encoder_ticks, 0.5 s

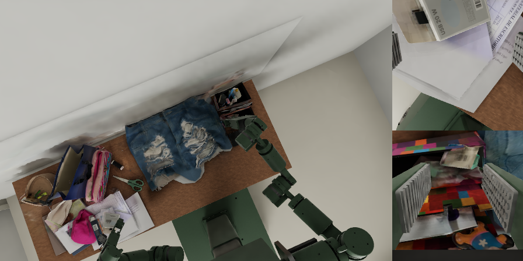R joints 151 -107 78 59 2 -107 32, 581 -269 91, 23 9 -97, 16 98 13, 46. L joints -113 -121 92 -140 49 140 -5, 334 424 136, 25 -1 -97, 61 -78 16, 85. Camera 484 -30 1458, 9 -4 -100, -40 -92 0
3764,826,2938,2718,2073,830,2414,46,762,672,3095,457,2610,3640,1994,85

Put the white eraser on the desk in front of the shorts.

3762,827,2939,2693,2071,856,2410,48,762,672,3095,457,2610,3640,1994,85
